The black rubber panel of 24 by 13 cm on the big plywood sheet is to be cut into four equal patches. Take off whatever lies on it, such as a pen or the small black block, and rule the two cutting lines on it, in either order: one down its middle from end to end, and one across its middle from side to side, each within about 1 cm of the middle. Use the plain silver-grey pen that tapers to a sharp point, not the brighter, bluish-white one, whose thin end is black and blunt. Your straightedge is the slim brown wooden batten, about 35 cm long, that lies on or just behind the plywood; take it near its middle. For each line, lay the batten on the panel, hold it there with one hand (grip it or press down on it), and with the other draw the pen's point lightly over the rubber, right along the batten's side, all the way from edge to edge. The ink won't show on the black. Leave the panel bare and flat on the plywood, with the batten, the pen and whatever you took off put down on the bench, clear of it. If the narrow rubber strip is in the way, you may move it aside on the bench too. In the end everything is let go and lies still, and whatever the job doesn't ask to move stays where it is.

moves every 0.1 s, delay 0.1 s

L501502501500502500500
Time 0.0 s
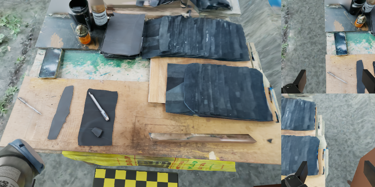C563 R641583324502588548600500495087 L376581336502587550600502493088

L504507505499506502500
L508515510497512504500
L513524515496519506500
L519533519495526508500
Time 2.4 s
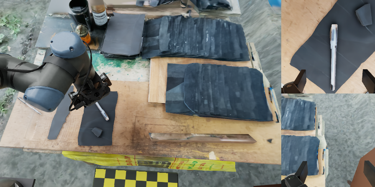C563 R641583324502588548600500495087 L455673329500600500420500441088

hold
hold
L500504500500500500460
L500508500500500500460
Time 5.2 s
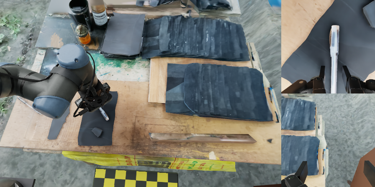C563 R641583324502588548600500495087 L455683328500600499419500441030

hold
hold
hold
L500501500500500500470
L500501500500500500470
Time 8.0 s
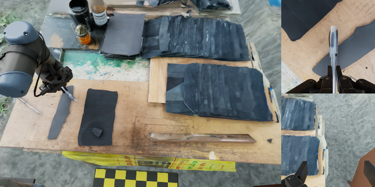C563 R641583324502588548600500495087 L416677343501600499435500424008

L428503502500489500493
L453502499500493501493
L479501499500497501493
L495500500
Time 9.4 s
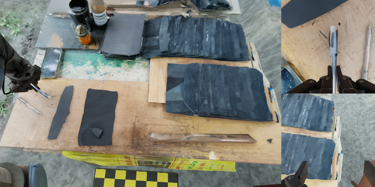C563 R615587341495591541599501510087 L391677344500600499446499416008

R350546541489480499500
R399533522493487499500
R391541510492486498500
R369554497491484497500
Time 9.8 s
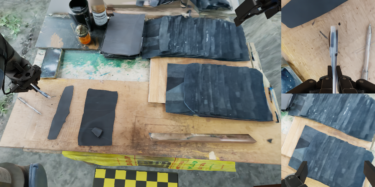C563 R570601353489595528595502531087 L391677344500600499446499416008

R384549496493486497500
R387555481493486496500
R376567465493485496500
R391560467493487496500
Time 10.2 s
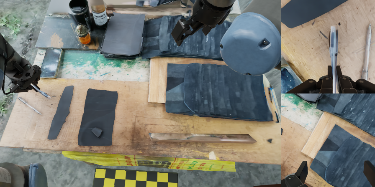C563 R527620349489598517588502548087 L391677344500600499446499416008

R403561456494488496500
R400570442494486495500
R414562447495488496500
R430558446496490496500
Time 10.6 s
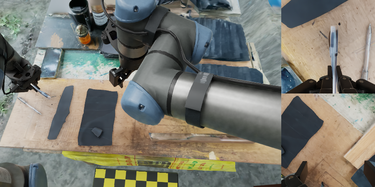C563 R487646330493600507578502563087 L391677344500600499446499416008

R434560440496490495500
R423575423496487494500
R449557440497491496500
R471536462498495498500
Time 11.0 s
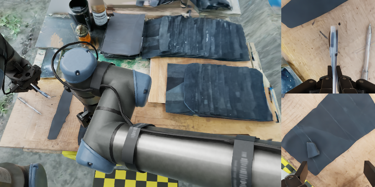C563 R463668308498600501569500573087 L391677344500600499446499416008

R488516484
R497504496
hold
hold
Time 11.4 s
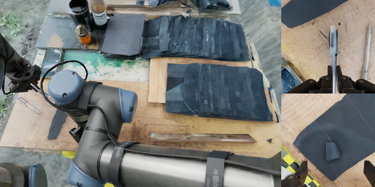C563 R458675301500600500567500575087 L391677344500600499446499416008

hold
R499504500500500500464 L500503500
R499508500500500500464 L500506500
R499510500500500500465 L500507500
R499510500500500499483 L501507499
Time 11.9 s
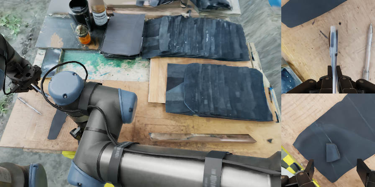C563 R457676301499600500567500575061 L391678344500600499446499416008

R499509500 L501506499
R499508500 L501506500
R500507500 L500506500
R500507500 L500506500
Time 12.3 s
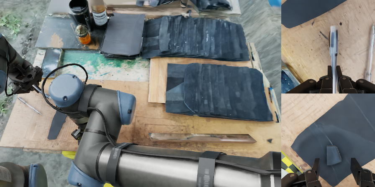C563 R457679301500600500567500575052 L392680344500600499446499416008

R501507500 L500505499
R500506501 L500504499
R500505501 L500504499
R500505501 L500504500
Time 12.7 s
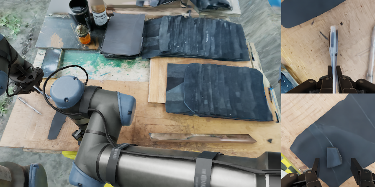C563 R457681301500600500567500575052 L392682344500600499446499416008

R500504501 L500503500
R500504500 L500503499
R501504500 L500503499
R501504500 L501503499
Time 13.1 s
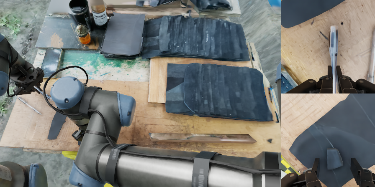C563 R457681301500600500567500575052 L392682344500600499446499416008

R501505500 L500503500
R501505501 L500503500
R501505500 L500503499
R501504500 L500503499
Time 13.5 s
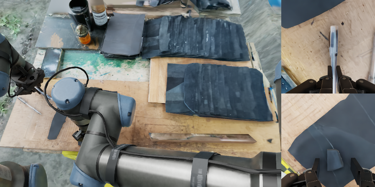C563 R457683301500600500567500575052 L392683344500600499446499416008

R501504500 L500503499
R501504501 L500503500
R501505500 L500503499
R501504500 L500502499
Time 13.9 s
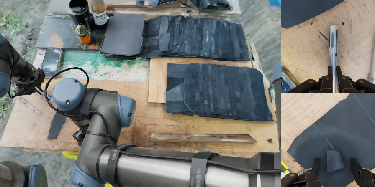C563 R457683301500600500567500575052 L392684344500600499446499416008

R501503500
hold
hold
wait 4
R500500500500500500460 L500500500501500500523
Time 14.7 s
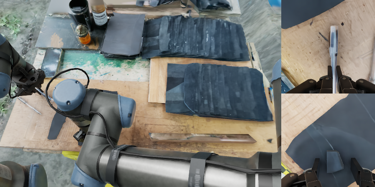C563 R457684301500600500567500575052 L392684344500600499446499416008

R500500500500500500460 L500500500501500500523
R500500500500500500460 L500499500501500500523
R500500500500500500466 L500499501500500500512
R500500500500500500473 L500495500
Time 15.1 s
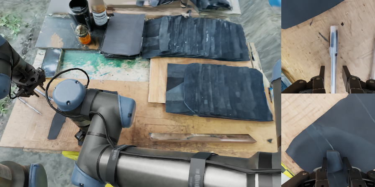C563 R457684301500600500567500575027 L392684344500600500446500416030

R500500500500500500473 L500492500
R500500500500500500473 L500493500
R500494500 L500491501
R500488500 L500488501
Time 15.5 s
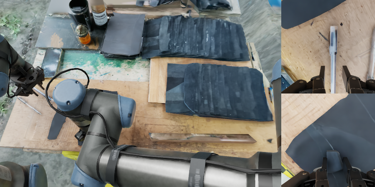C563 R457684301500600500567500575027 L392682344500600499446499416030

R500483500 L500483500
R499480501 L500483500
R499480500 L500483500
R499484500 L500488501
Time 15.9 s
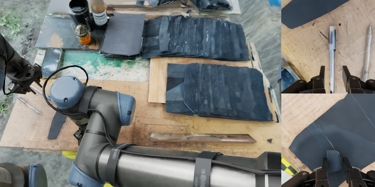C563 R457680301501600500567500575027 L392677344500600499446499416030

R499490500 L500494501
R499495501
R499496501
R499496501
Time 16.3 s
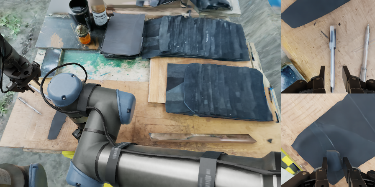C563 R457677301501600500567500575027 L392675344500600499446500416030

R499497500
R499497500
R499497501
R499498501
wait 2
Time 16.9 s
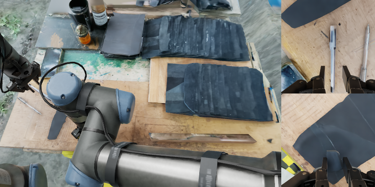C563 R457676301500600500567500575027 L392674344500600500446500416030

hold
R507500499
R523501496
R544502493500501500490
R561504490
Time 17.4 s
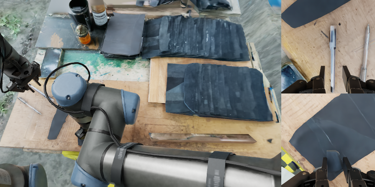C563 R462676300500600500567500575027 L392674344500600500446500416030

R567505489500502501490
R562506489
R543504493
R520502496
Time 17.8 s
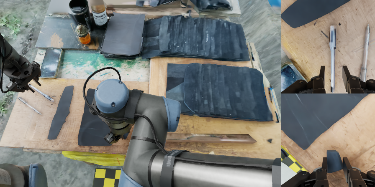C563 R485678297499600500568500573027 L392674344500600500446500416030

R505501499
hold
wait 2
R500503499 L496500496497500494500
R500504499 L491500492493500489500
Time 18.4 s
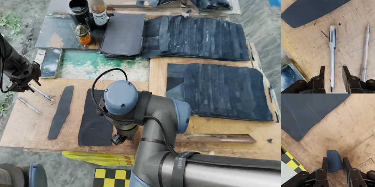C563 R488678296499600500568500573027 L392675344501600499446500416030

R500505500 L489500491492500487500
R500506499 L490500492492500488500
R500507499 L490501491492500488500
R501507499 L489500492492499488500
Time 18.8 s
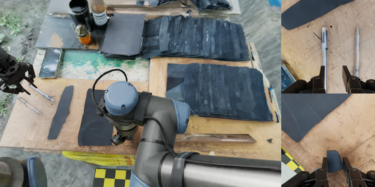C563 R487680296499600500568501573027 L388674341516598490446500416030

R501506500 L490500492492499489500
R501505500 L491500493493500489500
R500505500 L492501493493500490500
R500505500 L493501494494500491500
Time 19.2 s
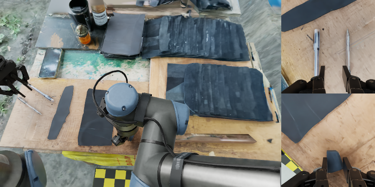C563 R487681296499600500568501573027 L385674338530594481446500416030

R500504500 L496500496496500495500
R501504500 L496500497497500495500
R501504500 L496500497497500495500
R501504500 L494500496496500493500
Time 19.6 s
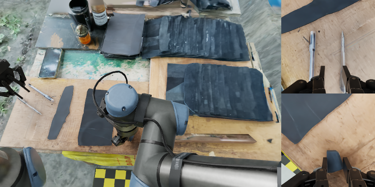C563 R487682296499600500568501573027 L383674336537590476446499416030

R500504500 L495500496496500494500
R500504500 L496500496497500495500
R501504499 L497500497497500495500
R501503499 L497500497497500496500
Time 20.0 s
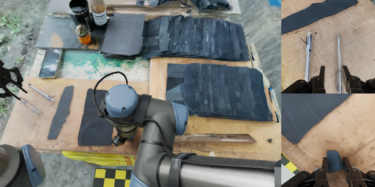C563 R487683296499600500568501573027 L381674335543586472446500416030

R501503499 L497501498498500496500
R500502500 L497501498498500497500
R500503500 L497500498498500497500
R500502500 L498500499498499497500
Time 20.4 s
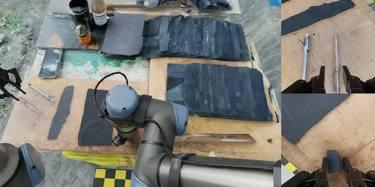C563 R488683296499600500568500573027 L380674334547583470446500416030

L498500498498500497500
R500501500 L498500499498500497500
L497500498
R500502500 L497501498499500498500
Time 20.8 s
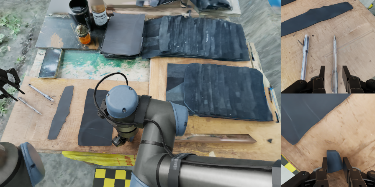C563 R488684296499600500568500573027 L380674333549581468446500416030

L498501498498500497500
L498500498498500497500
L498500499498499497500
R500501500 L498500498499500497500
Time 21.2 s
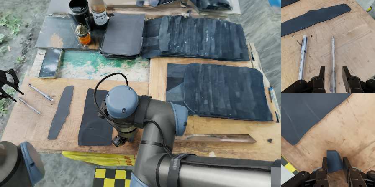C563 R488684296499600500568500573027 L379674332552579466446499416030

R500502500 L498500498498500497500
L498500499
hold
hold
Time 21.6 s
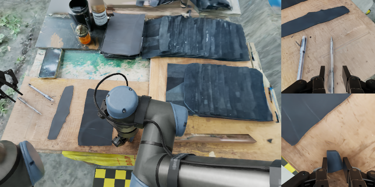C563 R488685296499600500568500573027 L378674332554577465446499416030

hold
hold
R500500500500501500525
R500499500500501500525
R500499500500500500525
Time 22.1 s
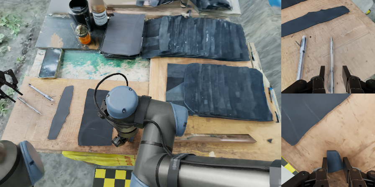C563 R488685296499600500568500573031 L378674332554577465446499416030

R500499500500500500517
R500493500
R500487500
R499482500
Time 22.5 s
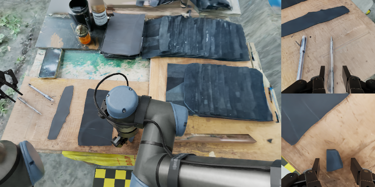C563 R488684296500600500569500573052 L378674332554577465446499416030

R499482500
R499482500
R499482500
R499481500
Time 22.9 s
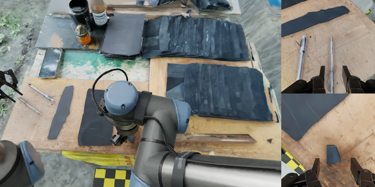C563 R488678296500600500569500573051 L378674332554577465446499416030

R499482500
R499488500
R498494500
R499498500
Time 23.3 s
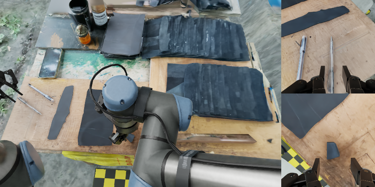C563 R488673296500600500569500573051 L378674332554577465446499416030

R499498500
hold
R503498501500499500500
R513496502500496500500
R527494504500491500500
R542492505500487500500
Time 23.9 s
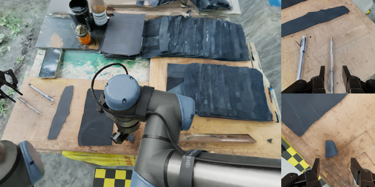C563 R491672297500600500566500575051 L378674332554577465446499416030

R553491506500483500500
R563492505500481500500
R569493503500479500500
R573496501500478500500
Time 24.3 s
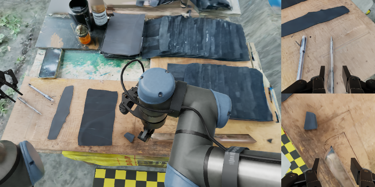C563 R511669298500600500548500587051 L378674332554577465446499416030

R574498498501477500500
R572501496501478501500
R568503494500479501500
R560506493500481500500
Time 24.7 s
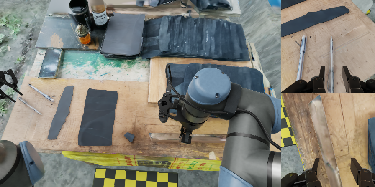C563 R537669298500600500522500598051 L378674332554577465446499416030

R550506493500484500500
R538506494501488500500
R524503497500493500500
R511502498500497500500
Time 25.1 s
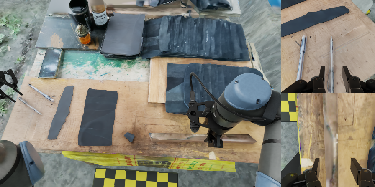C563 R555671295500600500503500600051 L378674332554577465446499416030

R503500500
hold
hold
hold
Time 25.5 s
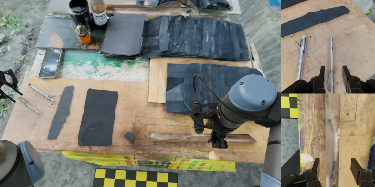C563 R556671295500600500501500600051 L378674332554577465446499416030

R499504500 L500504500
R499507500 L501507500
R499510499 L501509500
R499509499 L501508500
R499509499 L501508501
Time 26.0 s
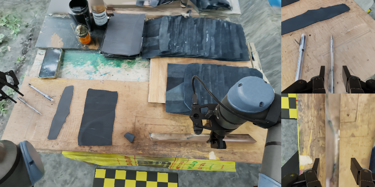C563 R556673295499600500501500600051 L378676332554577465446499416030

R499508499 L501507501500501500500
R499507499 L501506500
R499506499 L501506500
R500506499500501500500 L501505500
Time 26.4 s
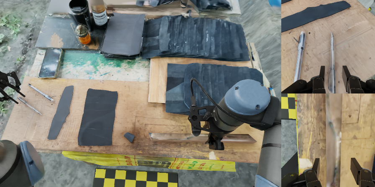C563 R555676295499600500501500600051 L378679332554577465445499416030

R500505499 L501505500
R500505500 L501504500
R500504500 L501504500
R500504500 L501503500
